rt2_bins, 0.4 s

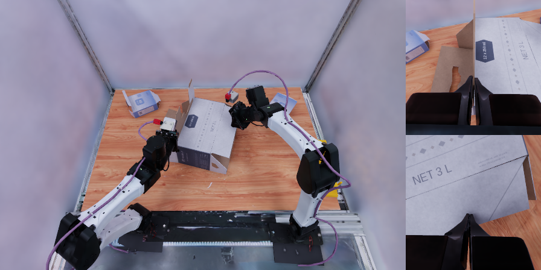R 416 -51 159, 36 62 -70, 84 -54 -4, 0. L 322 185 212, 96 -21 -19, -21 -98 -2, 2. Camera -146 34 953, 53 5 -85, 6 -100 -2

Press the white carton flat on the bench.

0 146 164 154 127 126 108 255 128 128 128 128 128 128 255
